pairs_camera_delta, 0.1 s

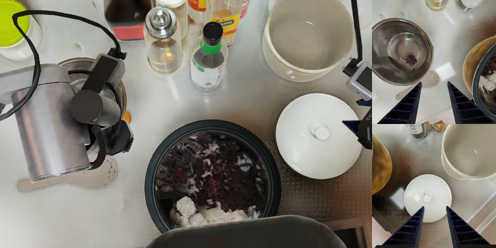R 289 -20 820, -34 -8 94, 60 -78 15, 43. L -133 13 801, 8 2 100, 93 36 -8, 48. Camera 956, 0 -19 -98

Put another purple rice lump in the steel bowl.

R: position x=+0 y=+0 z=+0 grip=+1 | L: position x=+59 y=+26 z=-12 rotation rx=+1.1 ry=+2.8 rz=+7.5 grip=+1
